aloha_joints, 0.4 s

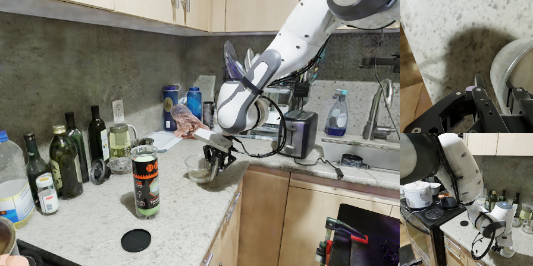R joints -24 33 8 -117 -4 160 78, 611 -164 48, 17 1 -98, 98 -5 17, 25. Camera 211 573 483, 51 -80 -32, -84 -54 1
[-0.414, 0.569, 0.131, -2.050, -0.072, 2.793, 1.355, 0.28]

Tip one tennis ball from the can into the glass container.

[-0.445, 0.462, 0.164, -2.082, -0.037, 2.727, 1.333, 0.56]
